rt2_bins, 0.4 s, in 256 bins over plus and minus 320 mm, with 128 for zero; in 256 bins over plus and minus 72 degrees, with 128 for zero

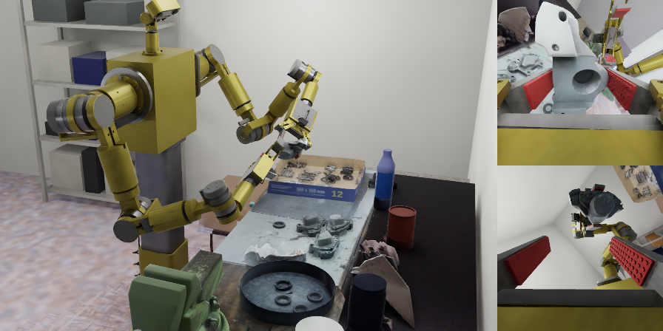R 434 -46 317, 5 97 25, -66 22 -71, 82. L 452 60 277, -2 -86 -51, -74 -33 58, 69. Camera 947 -1674 879, -32 88 -34, 94 34 0

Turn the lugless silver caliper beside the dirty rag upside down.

0 128 128 128 128 128 128 1 146 174 57 202 138 156 166
